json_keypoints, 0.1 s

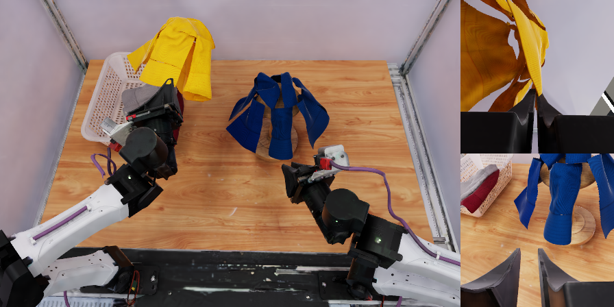R 208 -114 261, 92 38 -9, 36 -91 -17, 19. L 335 156 383, 97 23 11, -15 16 98, 2. Camera -161 -6 962, 50 3 -87, 3 -100 -2
{"right": {"points": [97.2, -160.2, 271.1, 200.4, -96.2, 264.1, 214.7, -132.2, 257.2]}, "left": {"points": [218.8, 129.2, 370.5, 333.4, 158.1, 394.1, 336.7, 154.4, 372.4]}}

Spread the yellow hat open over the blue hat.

{"right": {"points": [97.3, -160.2, 271.1, 200.4, -96.0, 264.2, 214.9, -132.5, 257.3]}, "left": {"points": [196.4, 107.4, 399.1, 312.4, 135.4, 415.2, 314.0, 132.8, 395.4]}}
